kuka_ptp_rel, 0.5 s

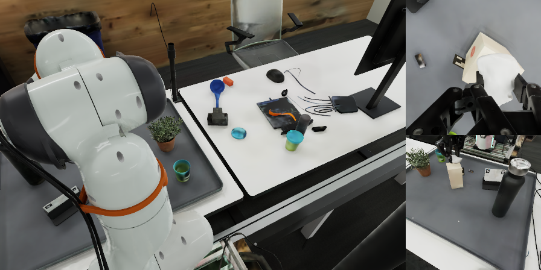R joints 4 7 2 -125 -2 131 113, 546 52 175, -2 0 -100, 96 -29 -2, 39. Camera -203 -9 892, 61 -30 -73, -44 -90 0

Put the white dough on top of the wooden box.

PTP_REL {A1 -0.16, A2 1.59, A3 -0.15, A4 -0.94, A5 -0.11, A6 2.62, A7 -0.19}
GRIP(0.0)
